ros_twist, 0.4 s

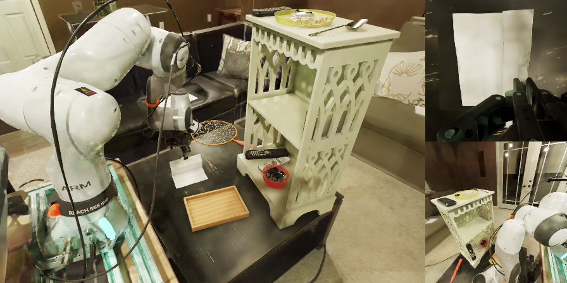R 426 427 102, 0 -1 -100, 15 99 -1, 9. Camera 34 -506 908, 41 70 -58, 86 -52 -1

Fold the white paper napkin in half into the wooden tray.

twist: {linear: {x: 0.001, y: 0.002, z: 0.000}, angular: {x: 0.00, y: 0.00, z: 0.00}}
gripper: {position: 0.000}
